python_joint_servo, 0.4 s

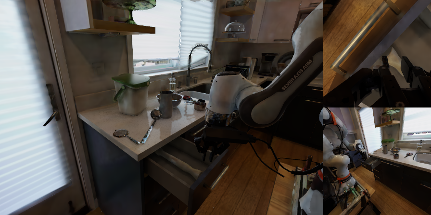R joints 36 -12 -15 -158 -8 151 78, 378 151 -1, 7 2 -100, 77 63 7, 26. Camera 173 661 417, 62 -69 -36, -74 -67 1
arm.servo_j([0.622, -0.207, -0.263, -2.757, -0.139, 2.641, 1.361])
arm.gripper.move(0.026)

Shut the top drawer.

arm.servo_j([0.575, -0.211, -0.077, -2.926, -0.064, 2.671, 2.097])
arm.gripper.move(0.000)
